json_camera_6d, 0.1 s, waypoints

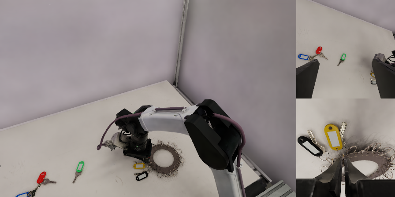R -9 244 752, -9 72 69, 15 -67 73, 6. L -365 171 398, -26 -48 84, 81 -59 -9, 86. Camera 714, 0 -75 -66
{"right": {"position": [-0.009, 0.244, 0.752], "rotation": [-0.984, -0.172, 0.045, 0.150, -0.670, 0.727], "gripper": 0.006}, "left": {"position": [-0.365, 0.171, 0.398], "rotation": [-0.532, -0.656, -0.535, 0.807, -0.585, -0.085], "gripper": 0.086}}

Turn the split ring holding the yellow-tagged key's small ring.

{"right": {"position": [-0.003, 0.234, 0.759], "rotation": [-0.984, -0.177, 0.013, 0.127, -0.651, 0.748], "gripper": 0.000}, "left": {"position": [-0.365, 0.171, 0.398], "rotation": [-0.532, -0.656, -0.535, 0.807, -0.585, -0.085], "gripper": 0.086}}
